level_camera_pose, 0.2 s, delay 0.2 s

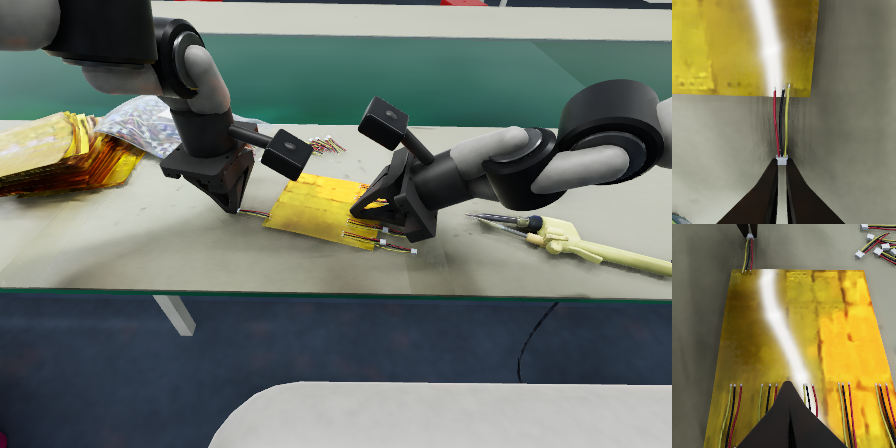R 33 288 304, -76 62 21, 27 0 96, 0. L -131 287 314, 1 100 1, -25 1 -97, 5. Base. Camera 302, 1 72 70, 100 -1 0
R508572326424562521527500596000 L467572328501600501475501403005 B500500500

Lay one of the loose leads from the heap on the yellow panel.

L467572328501600501475501403000
